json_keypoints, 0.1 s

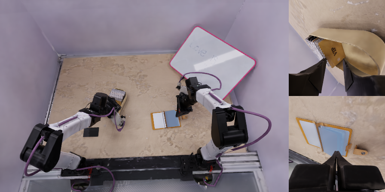R 259 -212 46, 7 38 -92, 7 -92 -38, 0. L 343 158 54, 51 -39 -77, -55 54 -63, 41. Camera -86 -27 938, 47 0 -88, -4 -100 -2
{"right": {"points": [250.5, -257.9, 156.5, 258.6, -203.0, 49.6, 260.0, -221.5, 42.1]}, "left": {"points": [282.8, 204.7, 146.6, 326.6, 174.8, 34.8, 360.3, 141.7, 73.5]}}

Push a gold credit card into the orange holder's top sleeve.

{"right": {"points": [250.6, -257.7, 156.5, 258.5, -203.0, 49.5, 259.9, -221.5, 42.1]}, "left": {"points": [282.7, 204.7, 146.7, 329.0, 172.5, 37.6, 357.9, 144.1, 70.8]}}
